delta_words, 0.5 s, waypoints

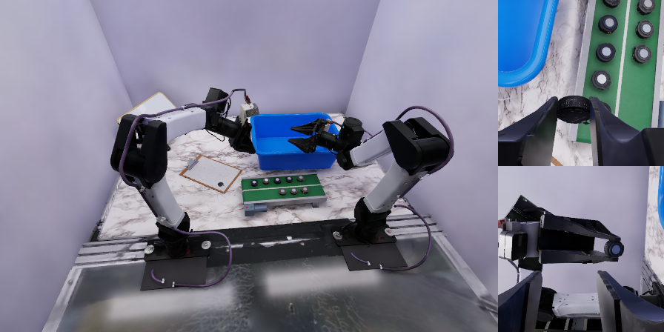R 164 491 693, -88 -6 46, -8 100 -3, 46. L 12 522 660, 86 49 14, 24 -15 -96, 27. Camera 710, 0 68 73, 100 0 0

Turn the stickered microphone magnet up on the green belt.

R left 35 up 7 away 6 cw 2 close 1 L right 23 up 53 away 21 tipaway 11 cw 9 tipright 21 close 12
